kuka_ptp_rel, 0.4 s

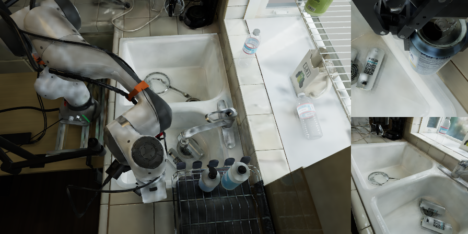R joints -29 7 -24 -106 1 109 -17, 346 -459 131, -7 5 -100, -61 -79 1, 66. Camera 418 -627 931, 4 45 -89, 100 -9 0

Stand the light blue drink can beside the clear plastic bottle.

PTP_REL {A1 -3.41, A2 5.19, A3 -1.09, A4 5.25, A5 3.19, A6 1.90, A7 -1.53}
GRIP(65.6)
